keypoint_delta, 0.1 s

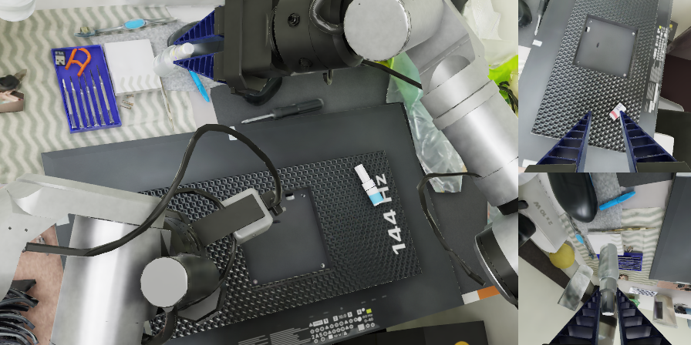R 154 718 389, -54 82 18, 8 26 -96, 22. L 191 739 132, 51 84 19, 50 -11 -86, 41. Camera 847, 32 90 31, 94 -33 0

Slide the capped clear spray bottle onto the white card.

R487500506512508491502495533 L505495506490505483493512473
